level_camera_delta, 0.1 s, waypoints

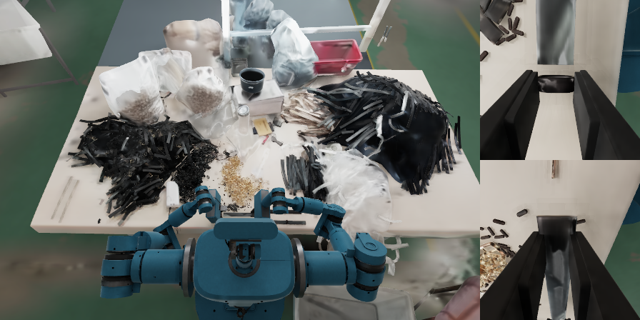R 86 1344 477, -31 95 1, 0 1 -100, 15. L -88 1349 478, 21 98 0, 0 0 -100, 22. Camera 1396, 1 86 51, 100 -1 0

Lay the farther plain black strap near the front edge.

R500500500499501500494 L503498500500499500494
